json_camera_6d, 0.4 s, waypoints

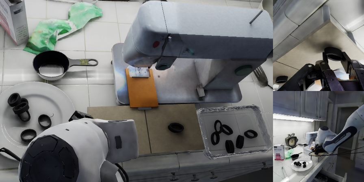R -71 91 644, 8 1 100, -80 -60 7, 30. Camera 709, 25 -43 -87
{"arm": {"position": [-0.071, 0.091, 0.644], "rotation": [-0.600, 0.799, 0.037, -0.796, -0.601, 0.070], "gripper": 0.030}}

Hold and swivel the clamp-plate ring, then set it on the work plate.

{"arm": {"position": [-0.063, 0.091, 0.644], "rotation": [-0.600, 0.798, 0.048, -0.795, -0.602, 0.070], "gripper": 0.044}}
